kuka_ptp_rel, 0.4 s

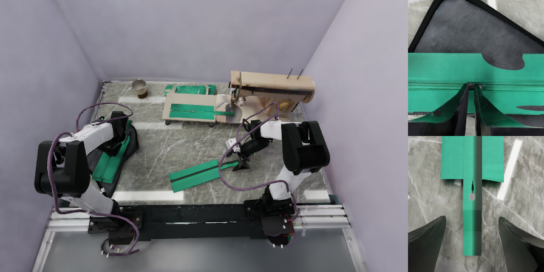R joints 3 98 45 -51 -53 -108, 207 -179 33, -19 79 -58, 97 24 1, 71. L joints -6 96 55 -48 -42 -78, 285 358 56, 12 65 -75, 96 -27 -8, 10. Camera -134 -8 861, 51 -7 -86, -9 -100 2

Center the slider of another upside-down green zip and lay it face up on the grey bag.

R: PTP_REL {A1 0.19, A2 -0.10, A3 -0.17, A4 0.24, A5 -0.05, A6 0.30}
R: GRIP(71.4)
L: PTP_REL {A1 0.09, A2 -0.10, A3 0.06, A4 -0.20, A5 0.05, A6 0.10}
L: GRIP(23.8)
